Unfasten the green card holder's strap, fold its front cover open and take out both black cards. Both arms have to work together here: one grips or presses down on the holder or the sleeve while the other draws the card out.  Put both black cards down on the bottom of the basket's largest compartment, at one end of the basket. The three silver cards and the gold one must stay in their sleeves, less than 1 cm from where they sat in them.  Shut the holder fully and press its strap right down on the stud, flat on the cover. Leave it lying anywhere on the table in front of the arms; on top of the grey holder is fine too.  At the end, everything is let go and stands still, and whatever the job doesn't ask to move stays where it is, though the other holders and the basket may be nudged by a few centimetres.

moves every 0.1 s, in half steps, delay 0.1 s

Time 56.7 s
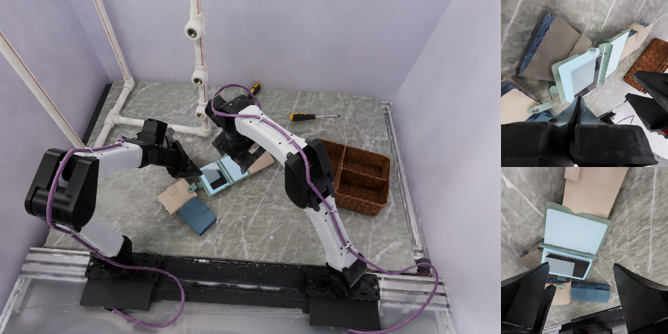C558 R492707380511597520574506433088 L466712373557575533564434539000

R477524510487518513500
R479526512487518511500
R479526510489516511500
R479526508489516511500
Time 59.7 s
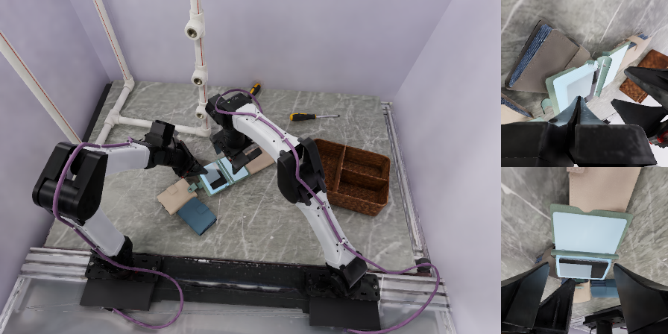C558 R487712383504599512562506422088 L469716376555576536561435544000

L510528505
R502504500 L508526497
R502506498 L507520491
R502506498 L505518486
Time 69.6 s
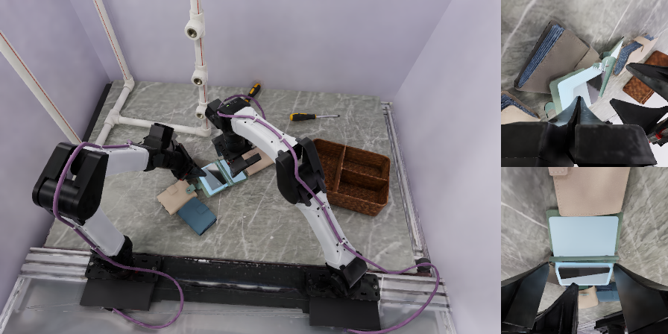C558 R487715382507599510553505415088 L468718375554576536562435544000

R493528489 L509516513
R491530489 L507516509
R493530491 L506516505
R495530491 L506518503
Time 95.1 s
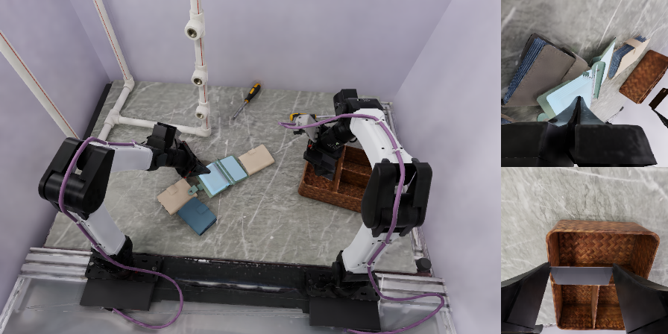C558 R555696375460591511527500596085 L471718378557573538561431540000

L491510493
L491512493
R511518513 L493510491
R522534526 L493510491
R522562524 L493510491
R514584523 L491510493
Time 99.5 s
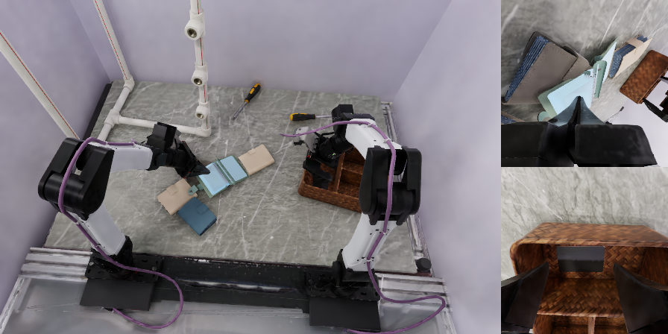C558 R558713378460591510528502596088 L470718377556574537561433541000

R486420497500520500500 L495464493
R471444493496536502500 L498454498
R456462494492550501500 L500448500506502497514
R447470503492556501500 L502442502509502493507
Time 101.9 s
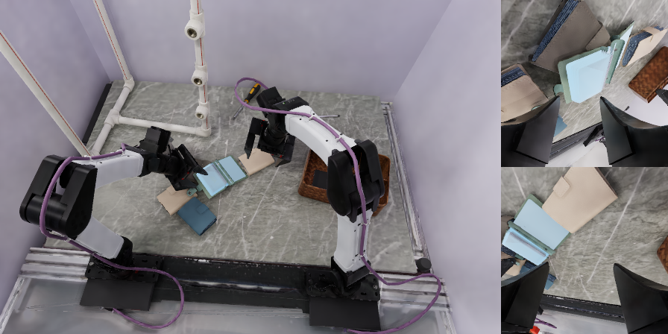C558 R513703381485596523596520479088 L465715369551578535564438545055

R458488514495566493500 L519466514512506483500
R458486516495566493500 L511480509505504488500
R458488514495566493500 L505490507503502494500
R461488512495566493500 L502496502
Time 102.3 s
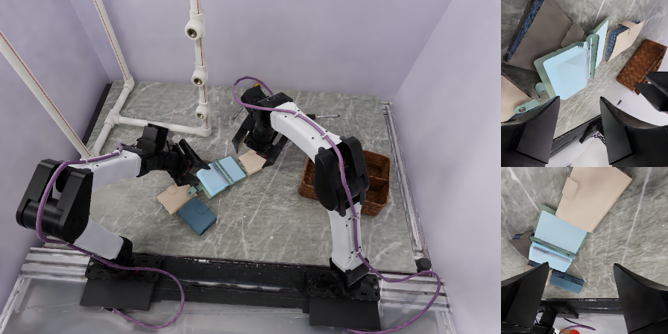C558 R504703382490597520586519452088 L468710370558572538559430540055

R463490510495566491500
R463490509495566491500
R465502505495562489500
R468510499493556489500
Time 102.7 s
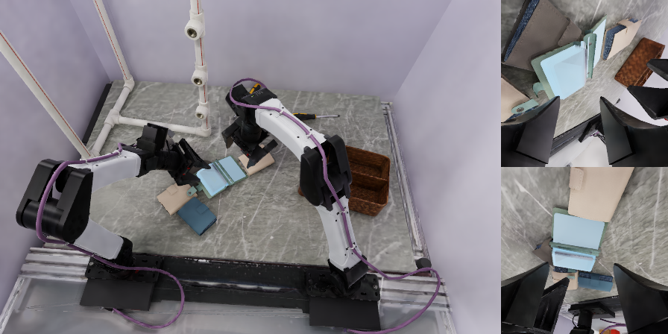C558 R495703384495598517568516429088 L468709370559571538559430540055

R473530493495540485500
R479538490496526483500
R487536491500514484500
R490528495501508486500
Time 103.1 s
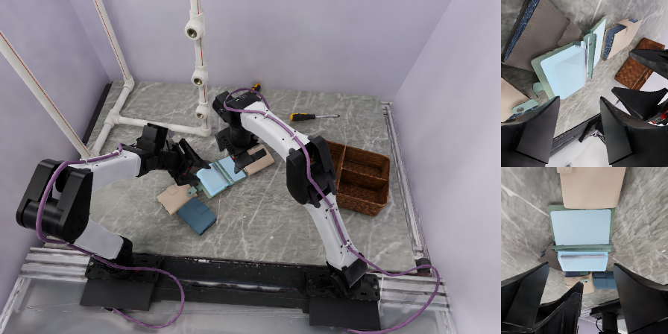C558 R489709381500599510555509417088 L468709370559571538559430540055

R492518501505506488500
R494512503507504489500
R494510503507502491500
R495504506509502491500
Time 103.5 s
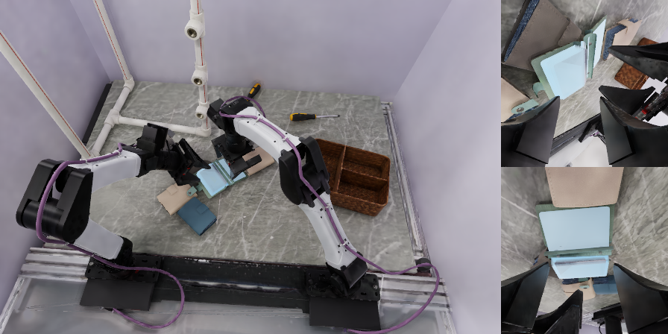C558 R487714380503600507553505415088 L468709370559571538559430540055

R495502508509502491500
R493502507511502491500
R491502507511500493500
R493504505511500493500
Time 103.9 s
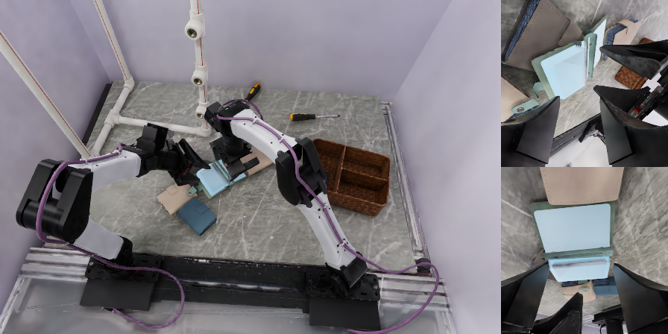C558 R485716379503600506553503415088 L468709370559571538559430540055

R497500510511500493500
R501500510511500493500
R505500511511500491500
R505500511511500491500
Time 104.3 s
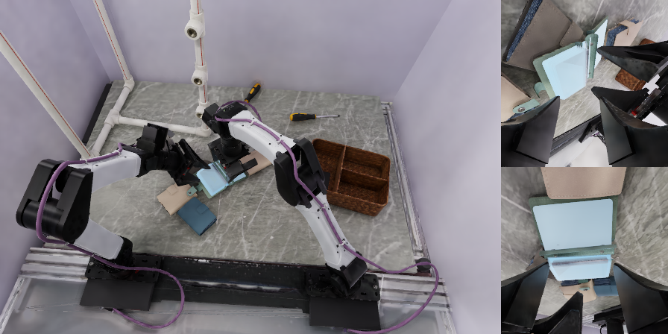C558 R484717378503600507553504415088 L468709370558572538559430540055

R505500509509500491500
R505500509509500491500
R505500509509500493500
R505498509507500495500
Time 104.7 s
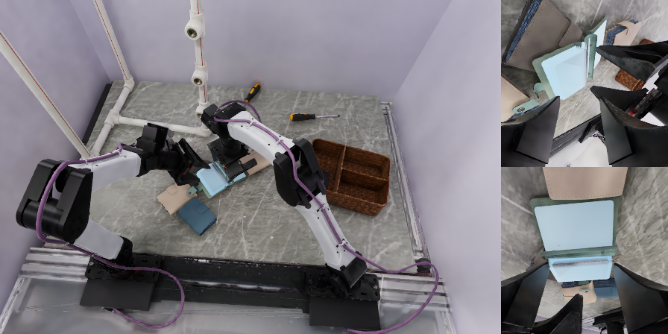C558 R484717378505600509553505415088 L468709371558572538559430540055

R503496506
R502496504
R500496502
R498494502
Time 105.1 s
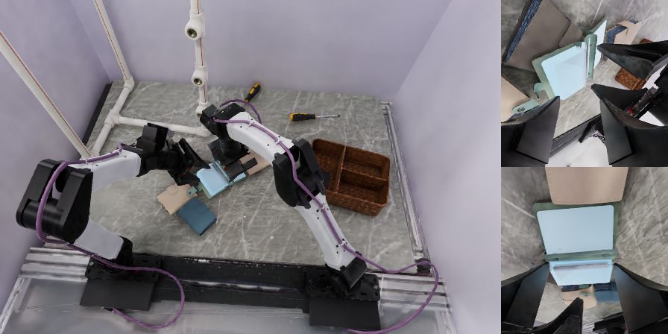C558 R485717379507599511553505416088 L468709371558572538559430540055

R498496500
R498494500
R498496500
R498496500
R498496500
R498496500
R498496500
R498496500
R494498499495496510492
R490500499490490517492
R488504499486486523485
R486506495483482527490
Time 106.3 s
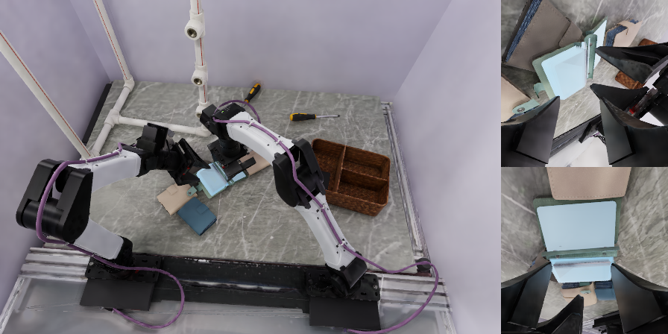C558 R483717379503599510554506416079 L468709371558572538559430540055

R492510497481482526485
R496514496479480526491
R501524492482482518493
R503532490487486513500
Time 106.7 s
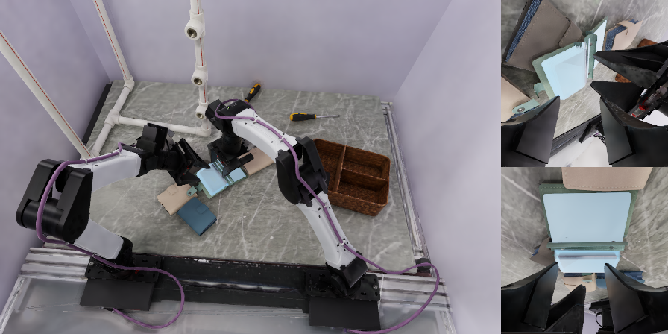C558 R480716379492600504558508419063 L468709371558572538559430540055

R505542490489490505500
R507548491490494501500
R509542493492496499500
R511542495492496499500
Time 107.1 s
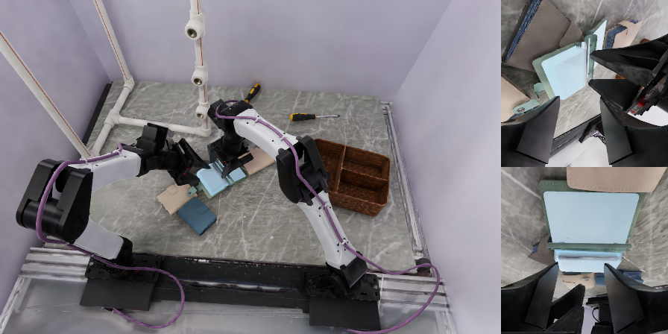C558 R479717379487599502561509421062 L468709371558572538559430540055

R513544493492496499500
R513544493492496499500
R515540491492496497500
R515536493492496497500
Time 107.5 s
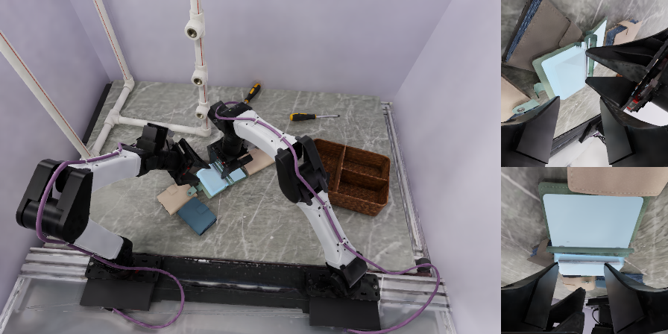C558 R479719380486599501561510421062 L468709371558572538559430540055

R515534493492498497500
R515534493492498497500
R515532493492498497500
R515530493494498497500
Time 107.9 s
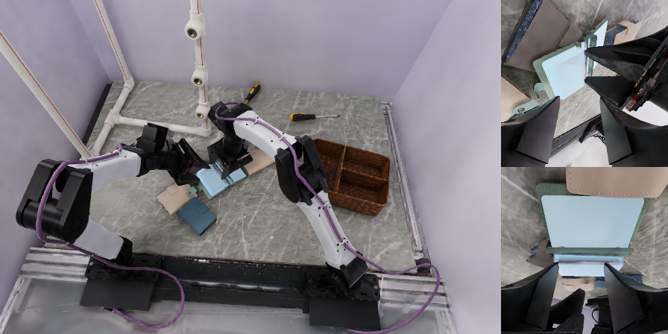C558 R479719379485599501561510421062 L468709371558572538559430540055

R513528493494498497500
R511524493496498496500
R511522493499498492500
R511522493499498490500
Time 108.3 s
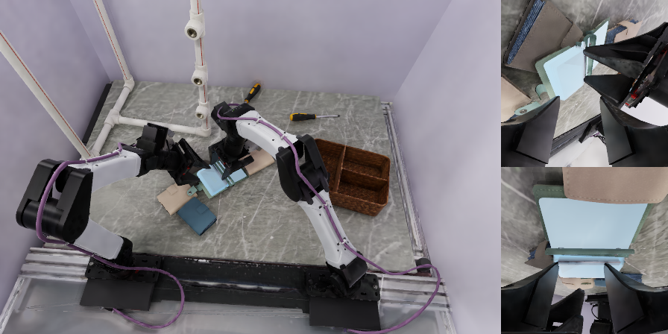C558 R479720379482598498561510421062 L468709371558572538559430540055

R513522493499498490500
R513522495499500490500
R513522495499500490500
R513522495499498490500
R513522495499498490500
R511522493499498490500
R511522493499498490500
R513512491499498490500
R513502491499500490500
R515494489499500490500
R517486488499498490500
R523486490499500490500
R527486493501500490500
R525492492501498490500
R525498492501498490500
R523498492501498490500
R523504492499500490500
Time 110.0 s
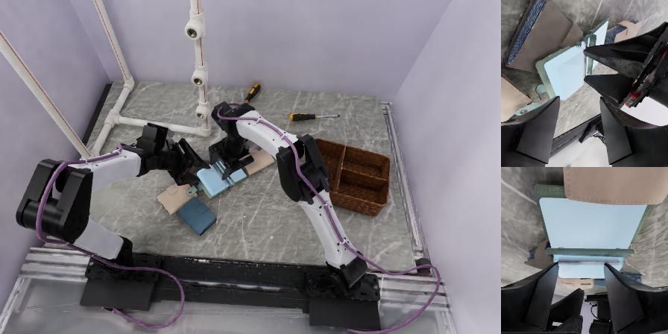C558 R479720379482598498561510422062 L468709371558572538559430540055

R523510492499500490500
R523510492499500490500
R525516492499500490500
R523522492499500488500
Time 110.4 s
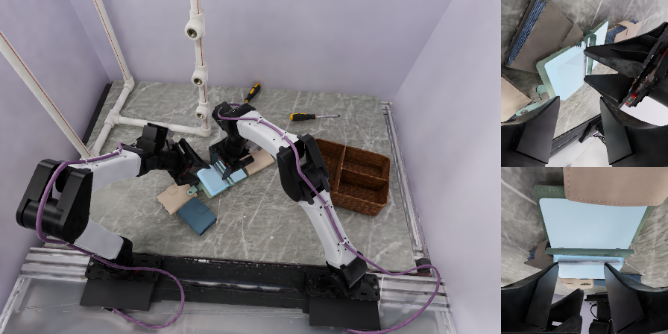C558 R480720379481598498562511422062 L468709371558572538559430540055

R523522492499500488500
R523522492497500488500
R523520492497500488500
R523520492497500486500
R523520492499500486500
R523520492499500486500
R523520492499500486500
R523520492497500486500
R523520492497500486500
R523520492499500486500
R523520492499500486500
R523520492499500486500
R523522492497500486500
R523520492497500486500
R521510492499500486500
R519498492499500486500
R517488492499500486500
R515478493499500488500
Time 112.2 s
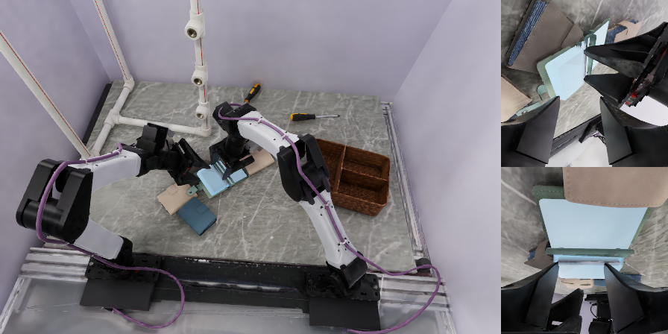C558 R480720379480598498562511422062 L468709371558572538559430540055

R517476496499500488500
R514474497501500490500
R510478499503500494500
R504484500
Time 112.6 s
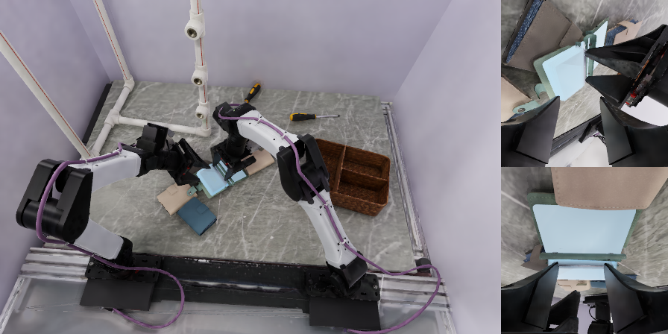C558 R482721379485599497562507422062 L468709371558572538559430540055

R502482502
R504482500
R504482500
R504482500
R504482500
R504482500
R504482500
R500482502
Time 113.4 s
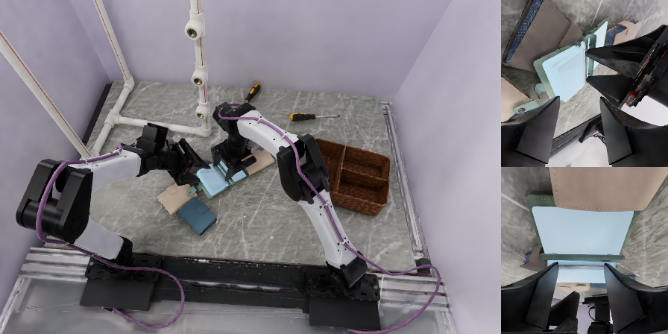C558 R482721379485599497562507422062 L468709371558572538559430540055

R498482502
R496482504
R493484505
R493484505
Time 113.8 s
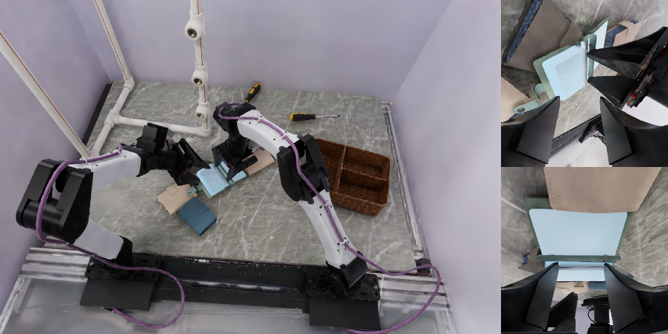C558 R483721378488599497562505422062 L468709371558572538559430540055

R493486505
R496488504
R496492502
R498492500
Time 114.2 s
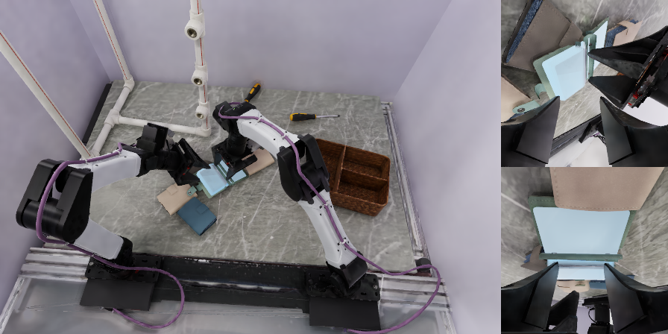C558 R483720379487599498562506422062 L468709371558572538559430540055

R498492500
R498492500
R498492498
R498496498
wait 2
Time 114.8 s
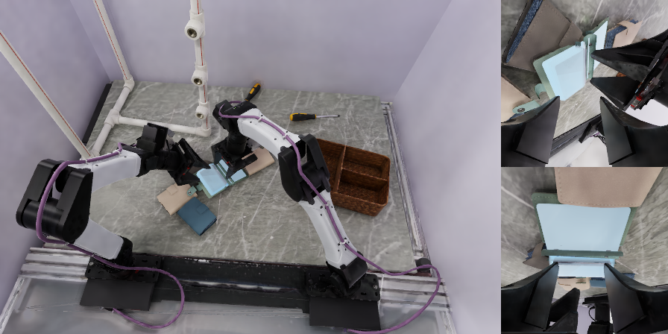C558 R483718379487599499562507422062 L468709371558572538559430540055

R500504498
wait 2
R502504500
R502504500
R502504500
hold
R498504498
R498506496498500502500
R496506496
R496508496496500504500
R496514496
R496520498
R496526498
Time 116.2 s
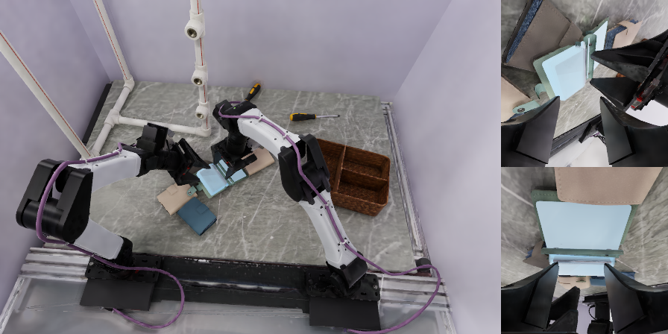C558 R482718379486599498562507422062 L468709371558572538559430540055

R498530500
R498536500
R498538500
R498536500
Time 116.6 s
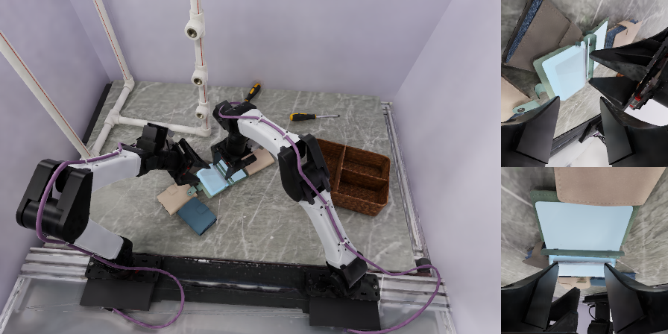C558 R482719379485599498562508422062 L468709371558572538559430540055

R498534498
R500532498
R500530496
R500530496
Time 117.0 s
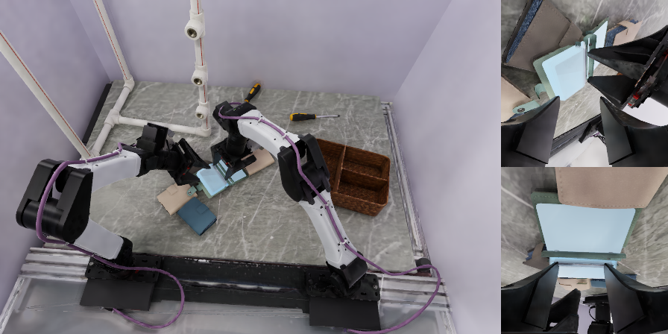C558 R482720379485599498562508422062 L468709371558572538559430540055

R500528496
R500526498
R500520498
R500520498
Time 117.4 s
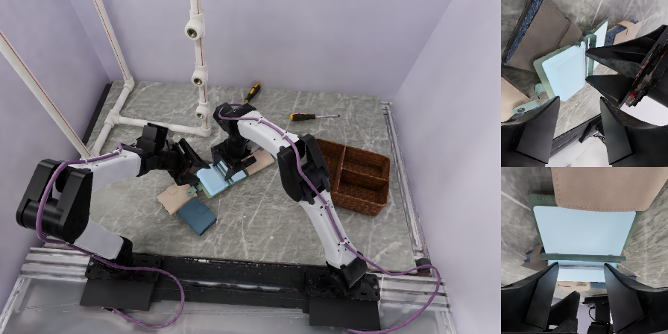C558 R482721379484599498562508422062 L468709371558572538559430540055

R500518498
R502516498
R502514498
R504512496
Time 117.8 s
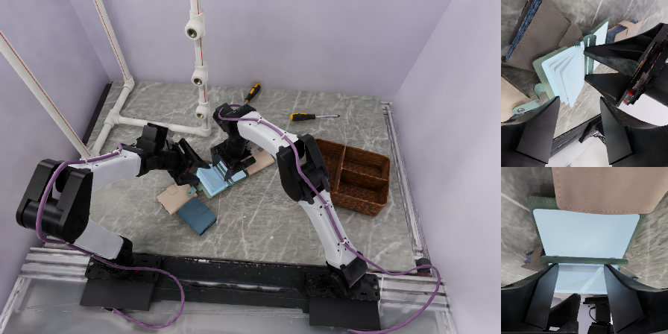C558 R481722379484599498562509422062 L468709371558572538559430540055

R504508496
R504506496
R504504496
R504504496
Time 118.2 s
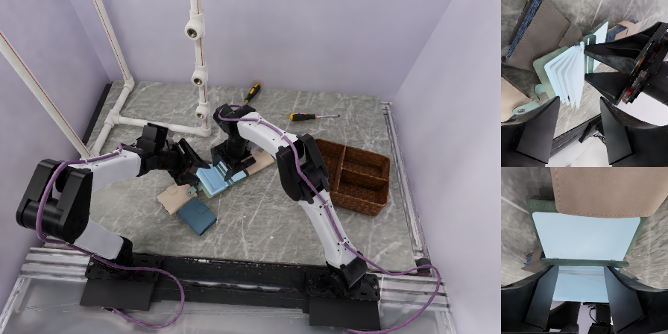C558 R481723379484599497562508422062 L468709371558572538559430540055

R504504496
R502504496
R502504496
R502502496
R504502496
R504502498
R504502498
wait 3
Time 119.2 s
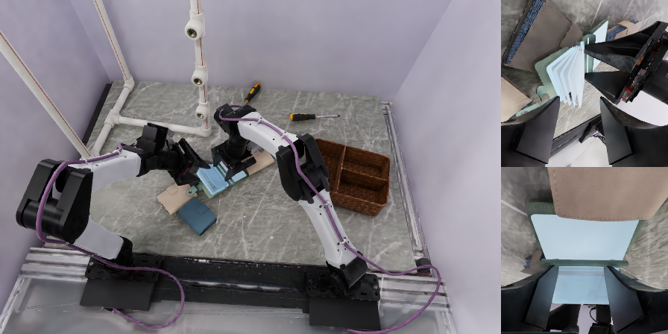C558 R482723379484599497561508421062 L468709371558572538559430540055

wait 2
L506504499
L512506499
L516510498
L518512496
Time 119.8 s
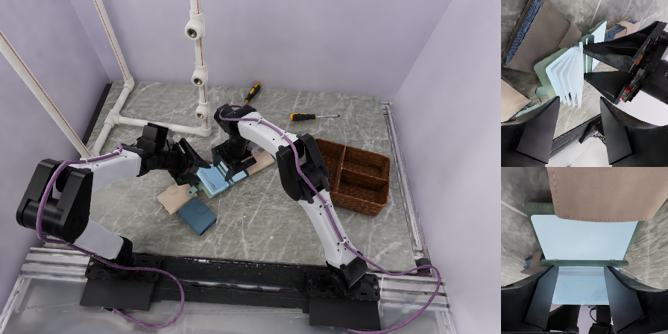C558 R482723379484599497561508421062 L469709371559571539559430539055

L514516499
L510520503
L504520504
L504520504
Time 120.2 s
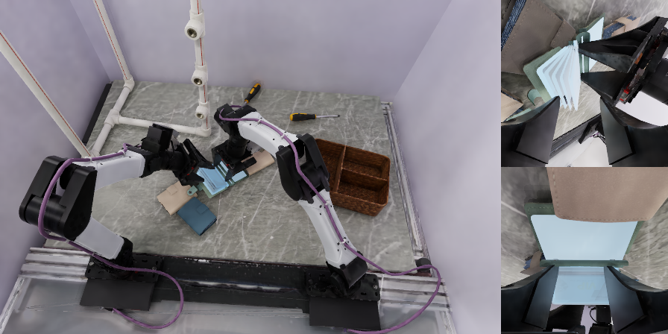C558 R482723379484599497561508421062 L472710371560571538559429539055

L506518505
L506516503
L509516507
L513518509
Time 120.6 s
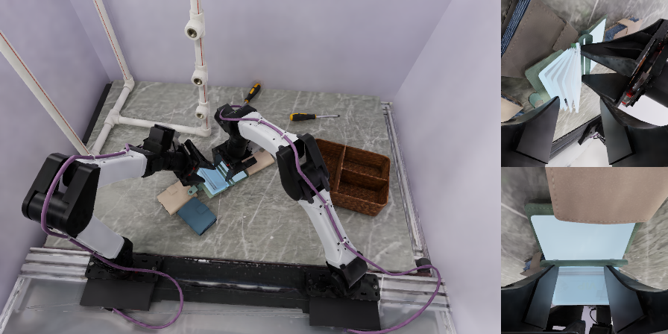C558 R482723380484599497561508421062 L472711371560571538559429539055

R496498498 L511516509
R494498497 L511508511
R494498497 L511498513506498499500
R494496497 L505496511504496500500
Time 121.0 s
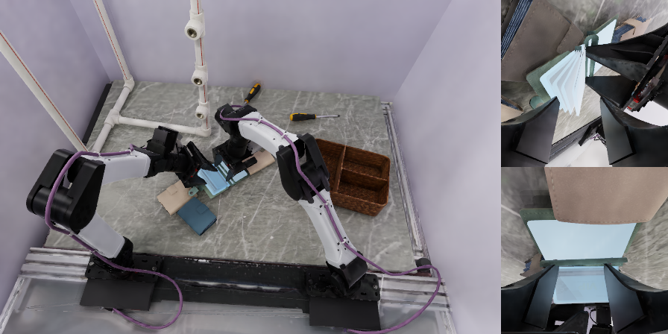C558 R483723380485599497561507421062 L473714371559572537560431540056

R494498497 L501498508
R494496497 L501500506
R494496497 L499500506
R496498498 L499500506
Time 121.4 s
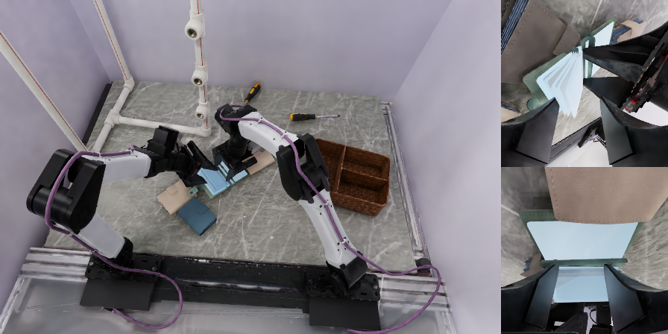C558 R482723380485599497561507421062 L474714372559572538559430540056

R496496498
R496498498
R496498498
R496498500
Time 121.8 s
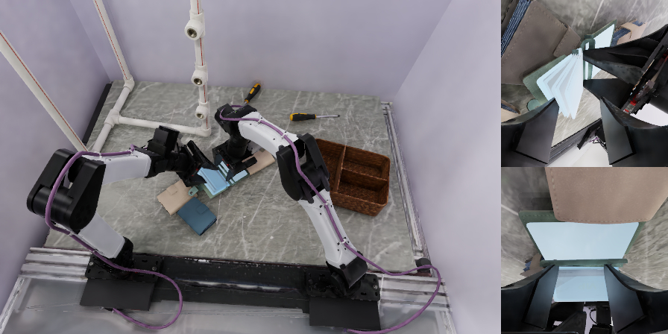C558 R482723380485599497561507421062 L474714372558572538559430541056

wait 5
R500480500 L502496500
R500464502 L506494503
R519446516502500500505 L508492503
R537430532506500501505 L508492503
R534438539508500505500 L504498498
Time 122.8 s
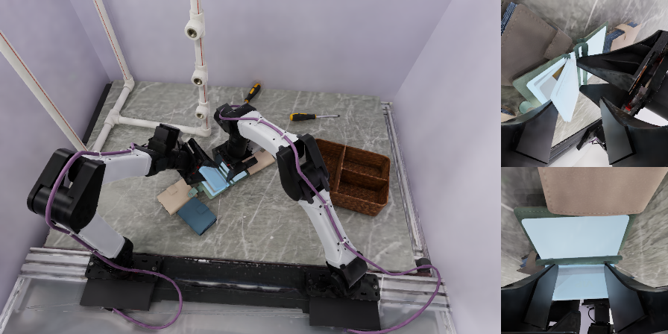C558 R483721378487599495562505422064 L475712374558571540559429539056

R547436553511500507511 L504498496496498502500
R564430568515502509511 L504498496496496502500
R573420579519504510508 L506494497496494502500
R576410588521502512512 L514486501496488502500
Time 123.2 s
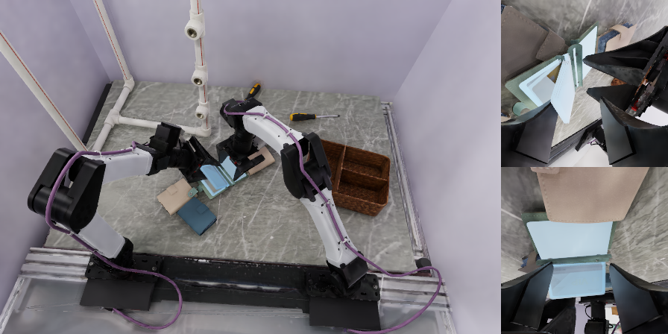C558 R489719381488599493563502422077 L476711375558570540559429539056

R574398587525500514511 L518478506496482502500
R570392585525498514508 L521472510496478502500
R552412561521498512500 L527468517496466500500
R532426543519498510500 L532466523498456500500
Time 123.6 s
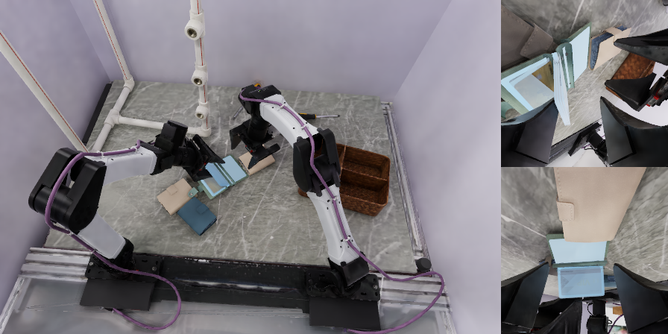C558 R500713390486599497562506421088 L480709376555571543557430543056

R516444526515498509500 L537472530498456500500
R508448523515500509500 L539478538498456500500
R508448523515500509500 L534496547498466500500
R508448525515502509500 L528524547496476502500
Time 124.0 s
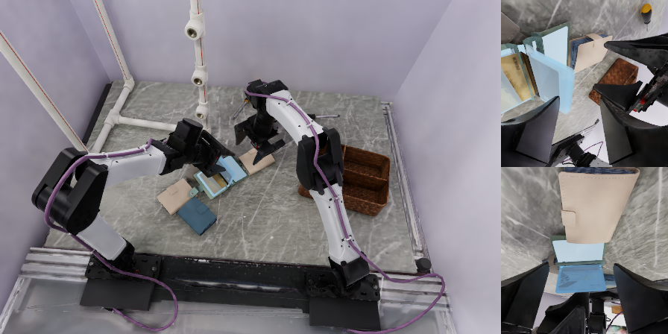C558 R502711392486599497562507422088 L488704380549570552548429551056

R506450523513500507500 L517544536496484504500
R504462520511502507500 L511546529498490502500
R504480518508502505500 L508538521502494500500
R503494510 L506532519504496498500
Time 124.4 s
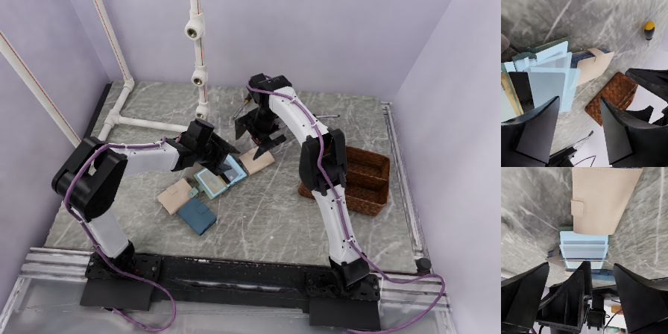C558 R502705393483598502562513423088 L492711385544573553546432557056

R499500508 L503518512504496498500
R495502506 L499510508
R495502506 L492484497
R495502506 L485466489
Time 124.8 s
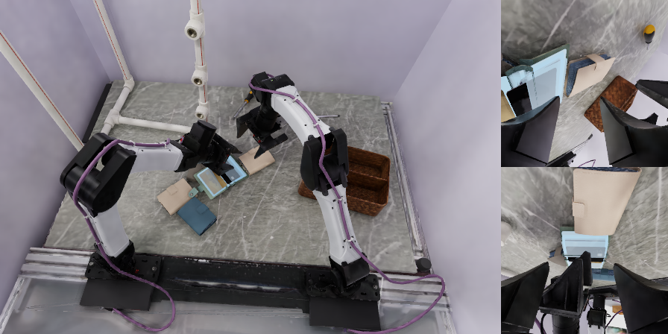C558 R503705394482598503562513422088 L493713387544572554544430556056

R496502504 L472458479500500502494
R498504502 L458448472500502502494
R498506500 L437466464500508504479
R498506498 L416498454495514508483
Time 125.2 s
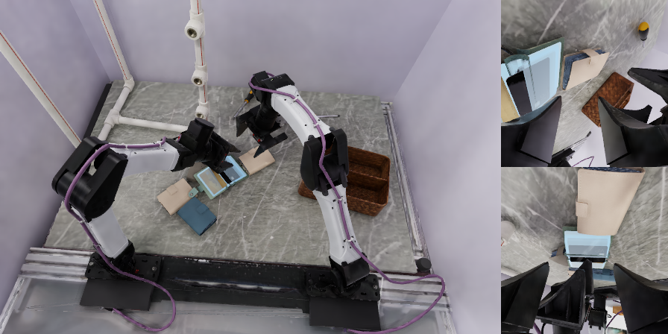C558 R503704394481598504561515423088 L492707385545570555544429555048

R500506498 L418526452491514509488
R500506498 L419542444489518509482
R500506498 L433534441491522507482
R500506498 L435526444493522505488
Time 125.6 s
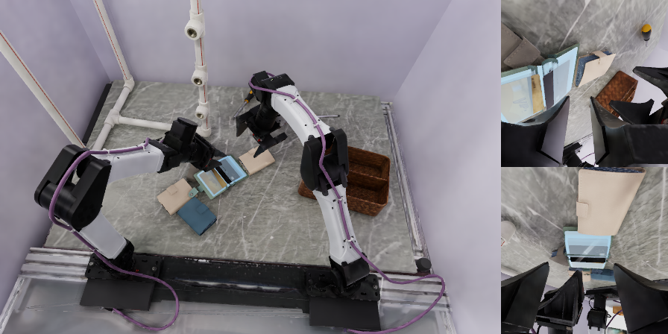C558 R503704395481598504561515423088 L481708382545572553548431554023

R500506498 L452514455496518504500
R500506498 L460512458496518502483
R500506498 L464516456494516501483
R500506498 L462518456492514501491
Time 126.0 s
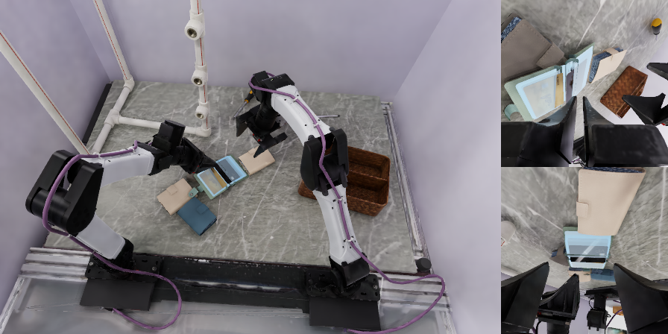C558 R503704395481598504561515423088 L475710379548573550552431551005

R500506498 L464518458492512503500
R502506498 L470514459494512501500
R500506498 L472514461494512501500
R502504498 L472514461494510501500
